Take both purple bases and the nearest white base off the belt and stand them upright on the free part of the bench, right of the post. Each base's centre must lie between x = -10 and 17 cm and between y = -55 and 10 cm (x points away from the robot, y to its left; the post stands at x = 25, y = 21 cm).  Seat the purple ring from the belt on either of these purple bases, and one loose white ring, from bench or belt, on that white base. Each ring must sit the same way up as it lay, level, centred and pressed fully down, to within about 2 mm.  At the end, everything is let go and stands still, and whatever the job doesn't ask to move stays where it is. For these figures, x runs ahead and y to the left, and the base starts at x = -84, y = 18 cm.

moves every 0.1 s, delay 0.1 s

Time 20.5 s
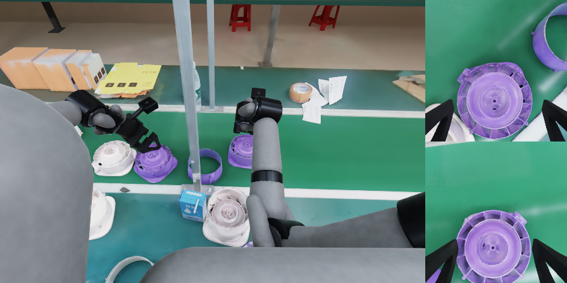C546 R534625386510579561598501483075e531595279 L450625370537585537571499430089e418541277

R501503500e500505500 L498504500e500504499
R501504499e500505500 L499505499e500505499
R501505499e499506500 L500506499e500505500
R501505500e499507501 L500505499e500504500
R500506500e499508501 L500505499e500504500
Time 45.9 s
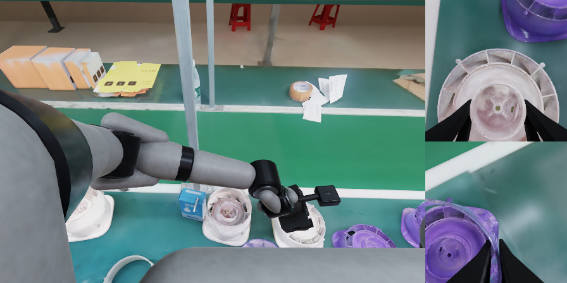C546 R668634306535585539585489448008e590603238 L561643313558581501501501400049e459563306

L501502497
L501502497
L501501498
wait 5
R501503499
R502507498
R501511498
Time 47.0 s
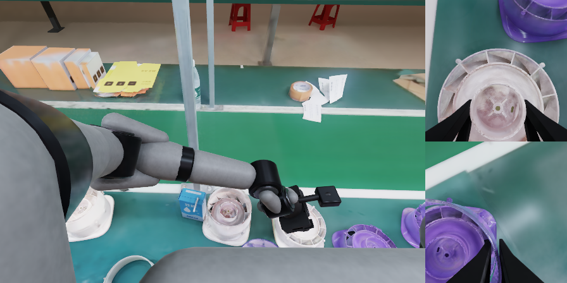C546 R668634306536585538584488447008e590603238 L561643313558581500500500400049e459563306

R500514499
R498515501
R497513504
R496510504
R496508499
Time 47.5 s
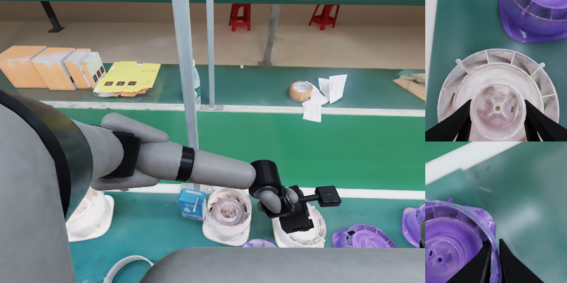C546 R669637306537585538584488447008e589604239 L561643313558581500500500400049e459563306

R497508496
R498508495
R500508496
R501508498
R500508500
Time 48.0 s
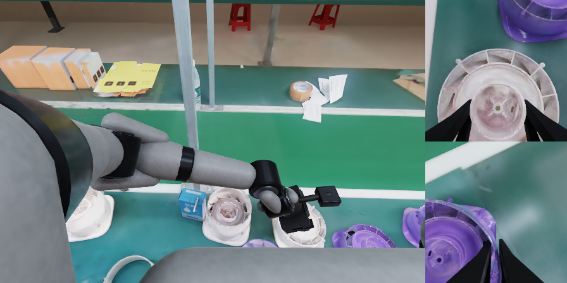C546 R670638306537584539584488447008e588604239 L561643313558581500500500400049e459563306

R500509501
R499509499
R497509498
R496509497
R496509497
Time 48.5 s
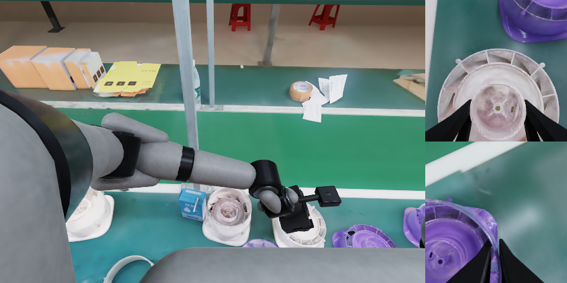C546 R670638306537584539584488447008e588604239 L561643313558581500500500400049e459563306

R496509497
R496509497
R500500500500500500493
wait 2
R498503500
R498503500
R498503500
R498503500
R498503500
R498503500
R498503500
R498503500
R498503500
R498503500
R499504499
R499504501
R499505502
R497506500
R497506498
R498506497
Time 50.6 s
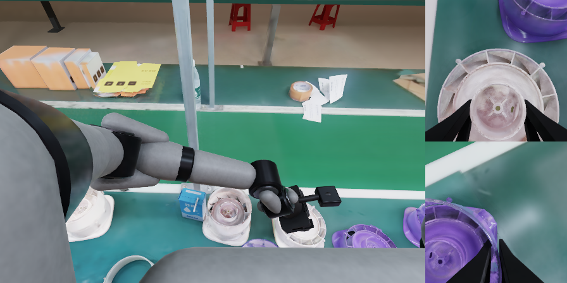C546 R670638306537584539584488447008e588604239 L561643313558581500500500400049e459563306

R498507496
R500507496
R501508496
R501509498
R501508500
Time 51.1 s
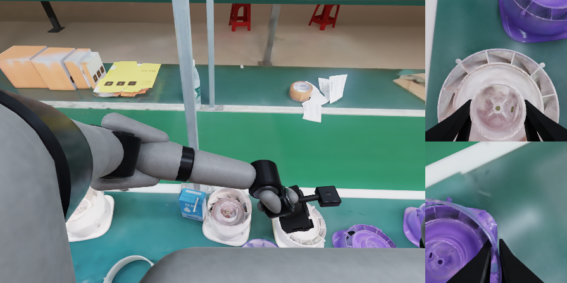C546 R671638307537584540584488447008e588604239 L561643313558581500500500400049e459563306

R499507498
R496508496
R496508496
R497508497
R497509498
